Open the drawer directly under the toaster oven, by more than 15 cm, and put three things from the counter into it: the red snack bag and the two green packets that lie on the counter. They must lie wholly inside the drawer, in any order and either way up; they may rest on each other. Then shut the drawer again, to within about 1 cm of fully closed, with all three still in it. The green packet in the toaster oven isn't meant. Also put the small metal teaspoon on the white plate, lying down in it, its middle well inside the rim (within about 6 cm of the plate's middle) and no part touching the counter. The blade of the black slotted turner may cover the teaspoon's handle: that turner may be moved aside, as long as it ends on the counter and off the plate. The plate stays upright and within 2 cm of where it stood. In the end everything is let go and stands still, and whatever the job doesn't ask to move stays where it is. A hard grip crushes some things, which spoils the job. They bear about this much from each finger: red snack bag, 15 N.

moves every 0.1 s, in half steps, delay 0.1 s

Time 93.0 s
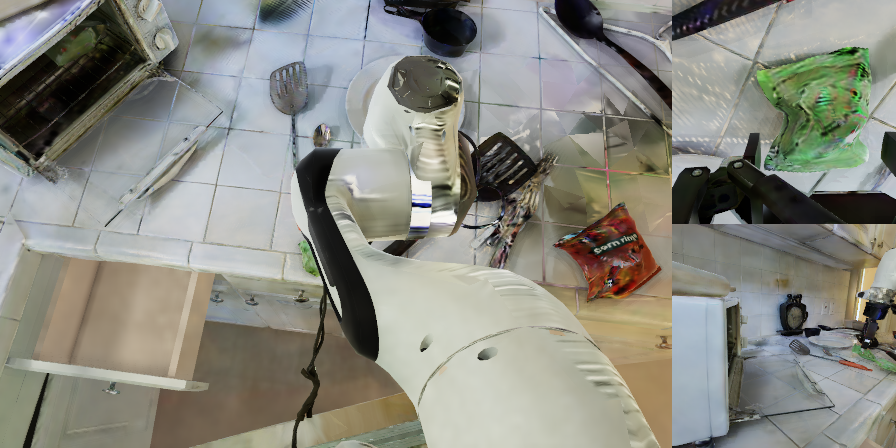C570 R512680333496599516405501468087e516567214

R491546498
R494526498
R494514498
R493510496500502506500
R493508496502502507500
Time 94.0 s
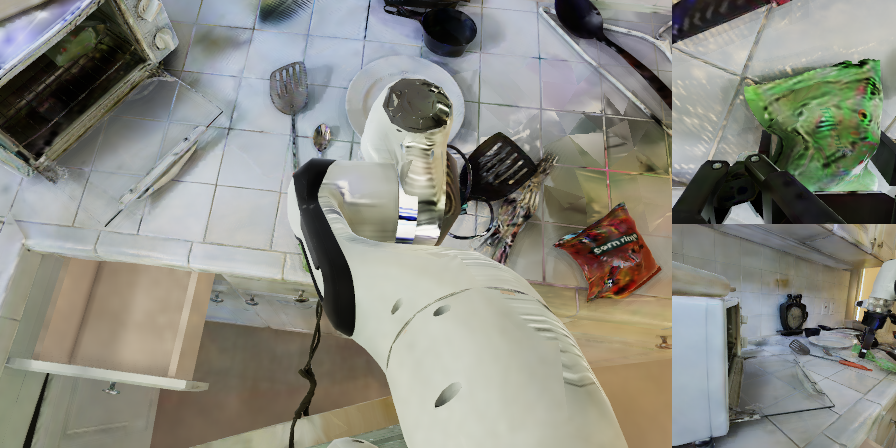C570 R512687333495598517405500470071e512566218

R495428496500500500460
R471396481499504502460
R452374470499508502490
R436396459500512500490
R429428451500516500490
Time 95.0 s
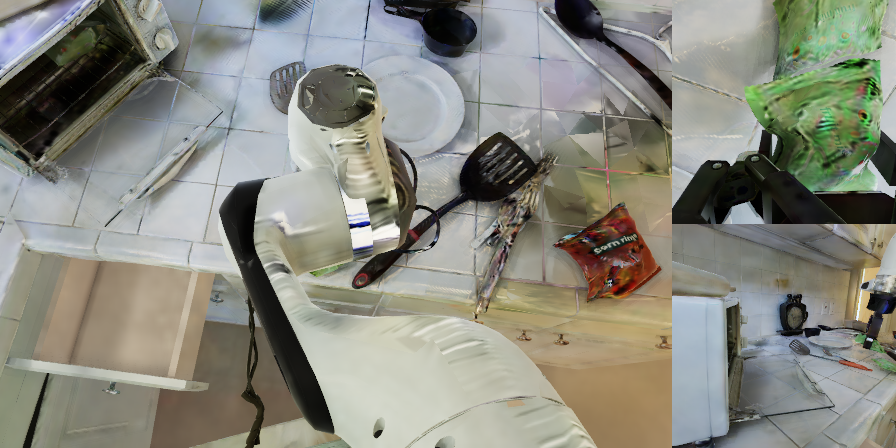C570 R488672324494599516403498475071e517568204

R434496444500518494490
R436496446500518494490
R435496447501518496490
R435496447501518496490
R433496449501518496490
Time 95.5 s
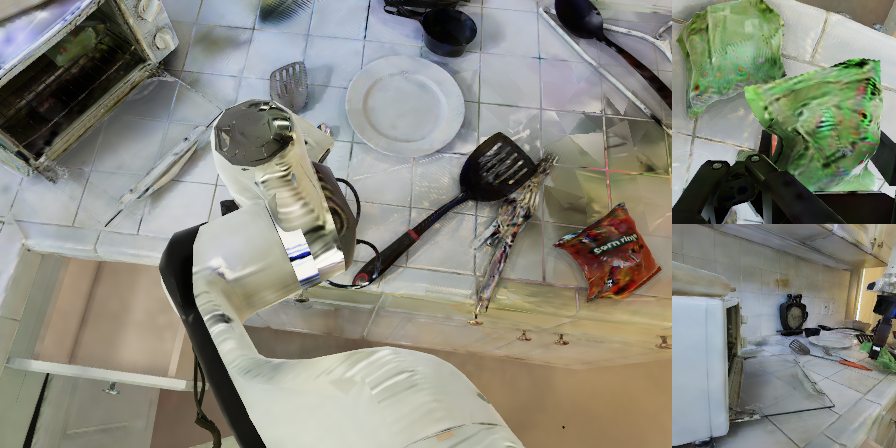C570 R472674315495599515402498482071e516568201

R429496451501518496490
R426496451503518497490
R424496451501518498490
R421498451501518498490
R418498451501518498490
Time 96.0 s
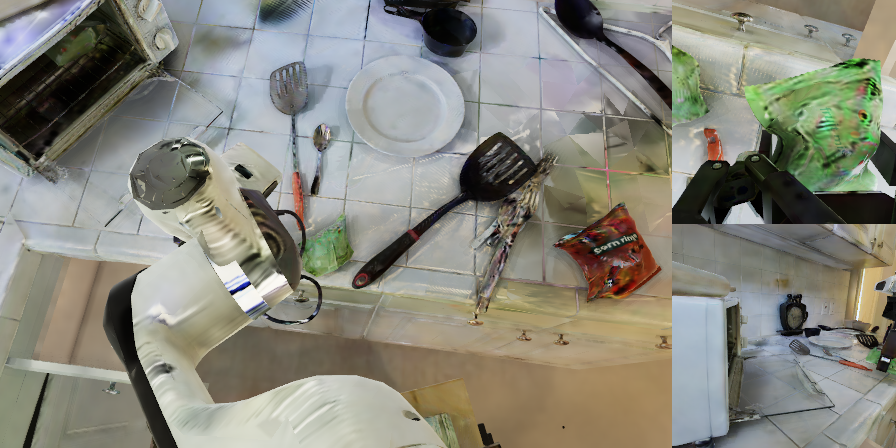C570 R457675306498599515401499488071e515567200

R419498453501518498490
R418500454501518498490
R418502457501518498490
R420504458500518497490
R419508460500518497490
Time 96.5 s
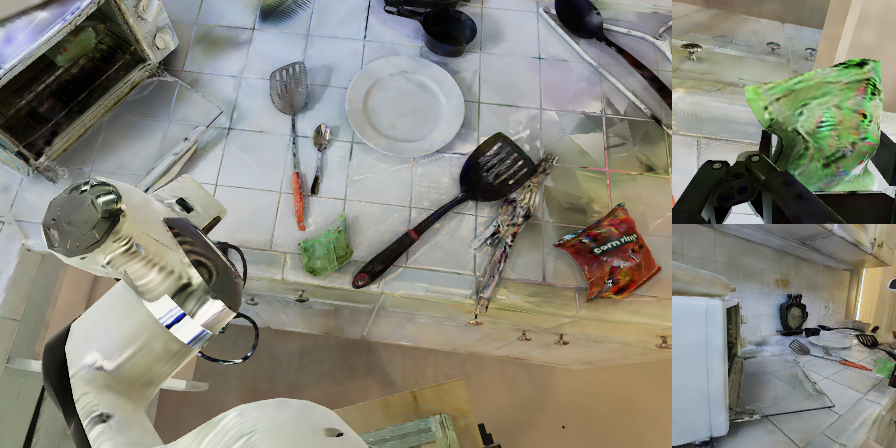C570 R441676297498599515400499495071e512566201

R417508461500518497490
R416506466500518497490
R413504466500518497490
R414502469500518497490
R417502471501518496490
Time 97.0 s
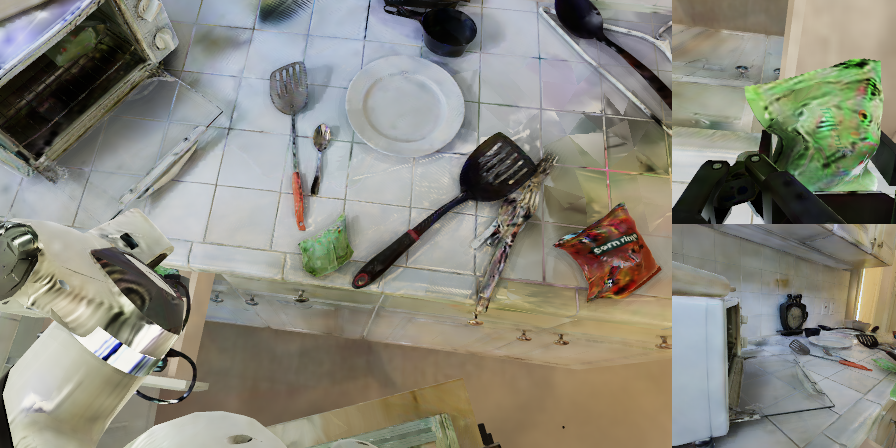C570 R426678288498599514400498502071e507565204

R436502483501516496490
R445502488501514496490
R452500491500512497490
R457498492500512497490
R460498492500512497490
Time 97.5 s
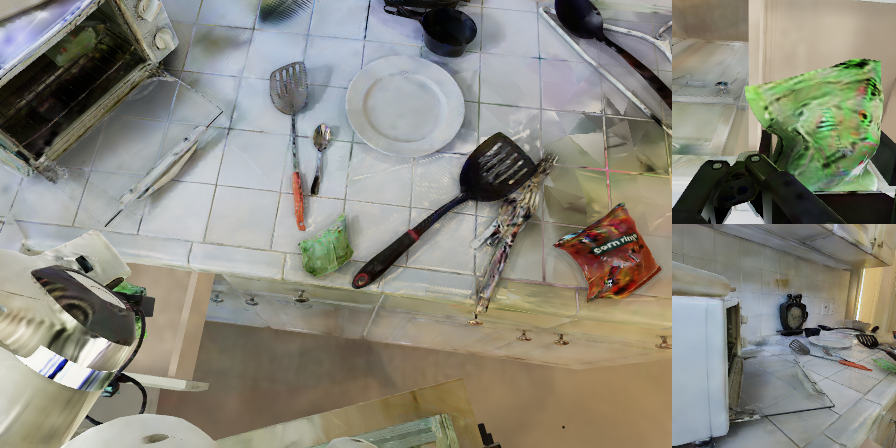C570 R415679283500599514400499506071e501563207

R465498494501512496490
R470498495501510496490
R473496495501510496490
R474496496500510497490
R475496495500510497490
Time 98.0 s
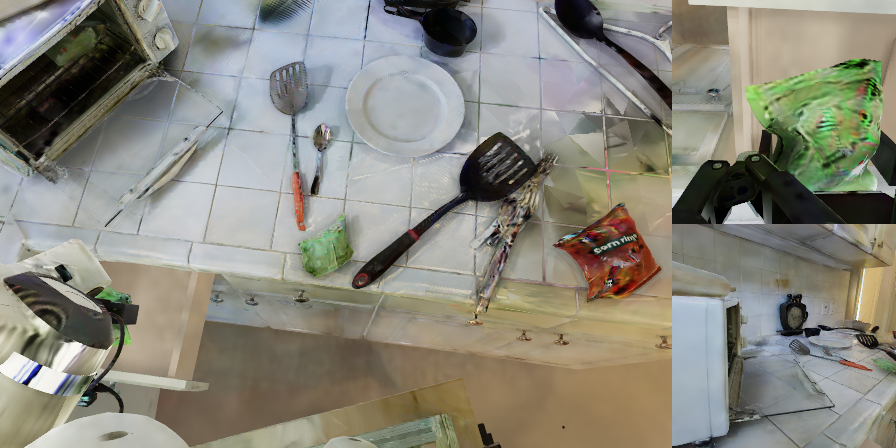C570 R410679281500599514400499509071e498563208

R479496498500508497490
R484496500501508496490
R489494501501508496490
R492494501503508497490
R493494502501508498490
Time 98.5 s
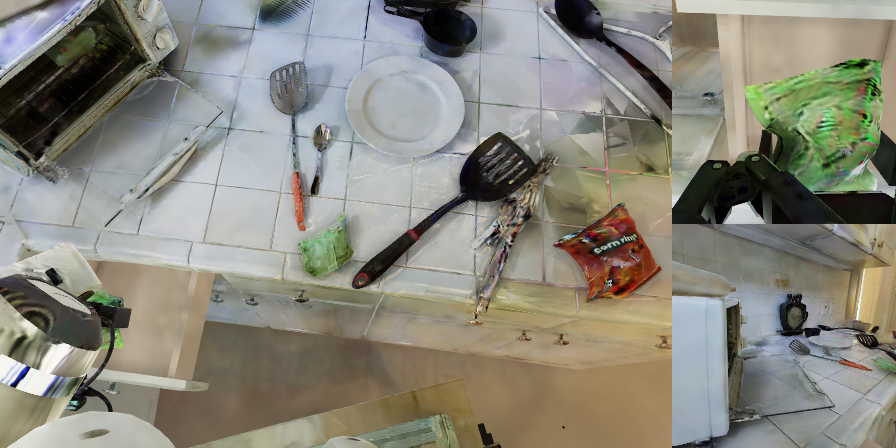C570 R408680280500599513400499510071e496563209

R495494503501506498490
R497494503501506496490
R500496503
R503498503
R505500504
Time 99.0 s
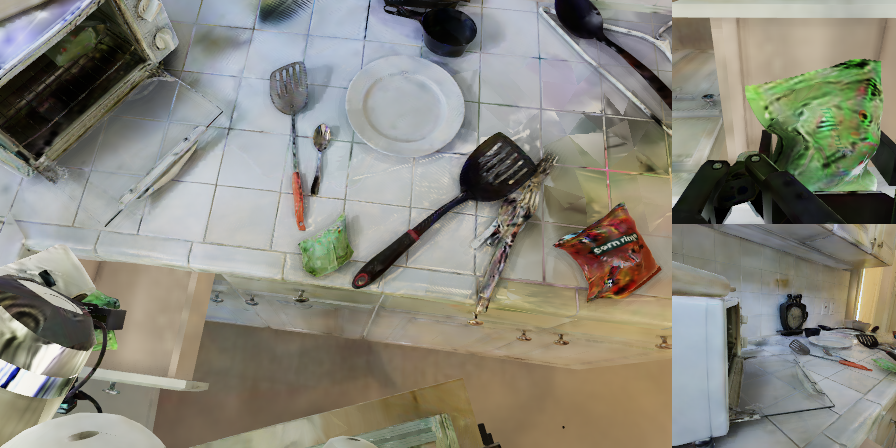C570 R406679279501599514401499513071e496563209

R507500504
R507500504
R505498504
R505498504
R503498503
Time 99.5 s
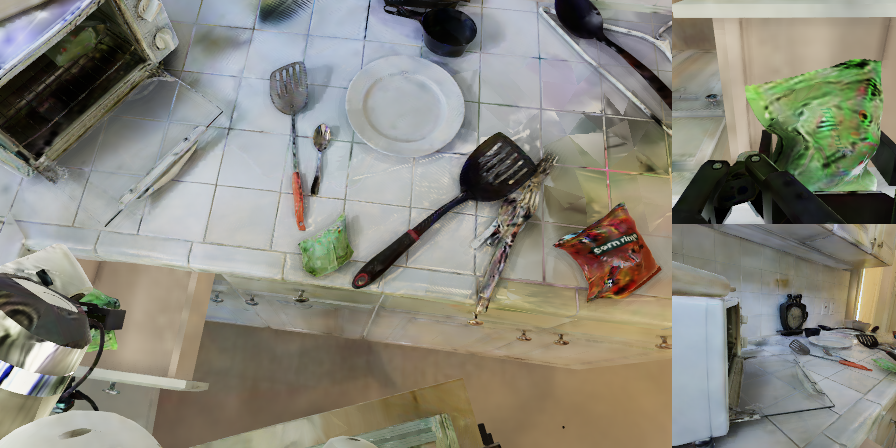C570 R407679280502599513401500513071e495563210

hold
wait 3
R499530502502500501490
R496558505504500501490
R493572505
R489594507504498501490
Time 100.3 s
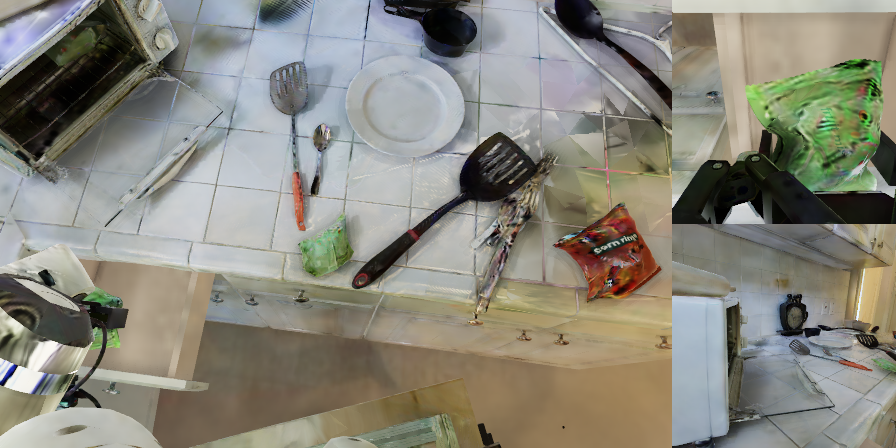C570 R407681281503599515401501513071e493563211

R486602507504498501490
R485608508506500502490
R484610507505500504490
R485612506505500504490
R485610506
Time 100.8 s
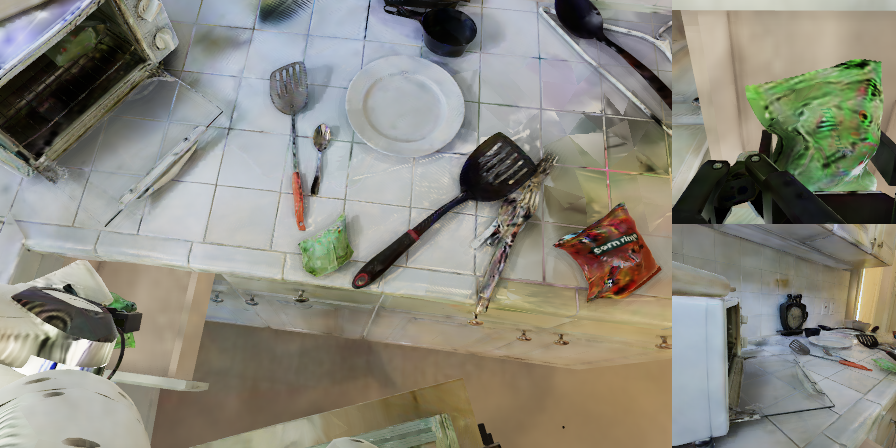C570 R406698282504598518401502513071e482563218

R486608514505500504490
R486606520505500504490
R485604527506500502490
R486592548509500502490
R486582566512500502490
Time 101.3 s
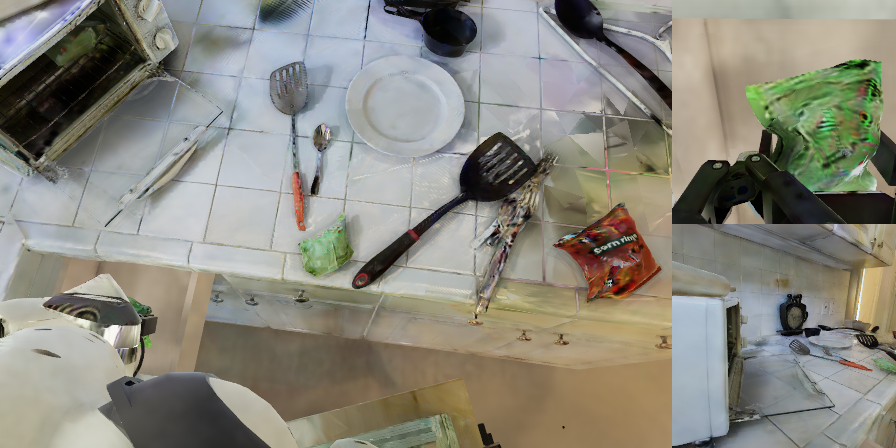C570 R405716285505597522401502513071e469568229

R487572578513500503490
R488556579520498501490
R489544578526498501490
R490534568528498500490
R489526559526498501490
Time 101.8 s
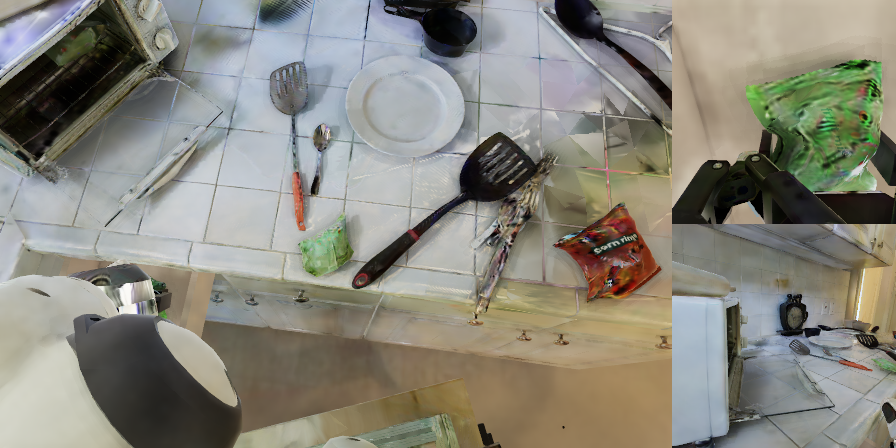C570 R406726300507594535401502513071e457574238

R486520535517498501490
R486516517507498504490
R486512501502498504515
R490510494499496504515
R492508491497496503515
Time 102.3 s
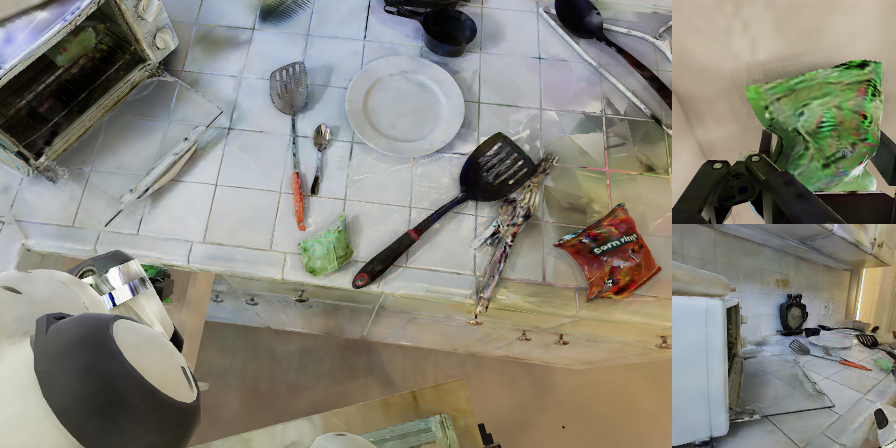C570 R406728307507589544401501514074e451578238

R493508489497496503509
R495472472
R495438456
R504396443490500502500
R518360432483500501500
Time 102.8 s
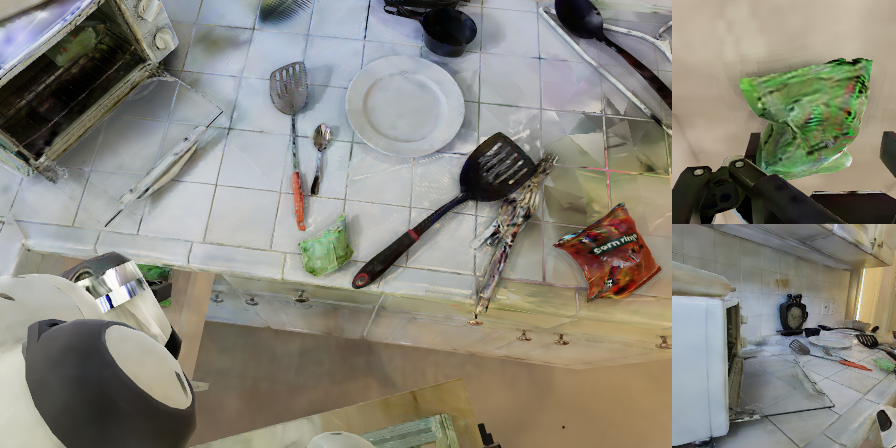C570 R403726305505590544401499513086e453576236

R538334425476498501500
R544368435480496499500
R555368432476494498500
R561368428472494500500
R559356424466496500500
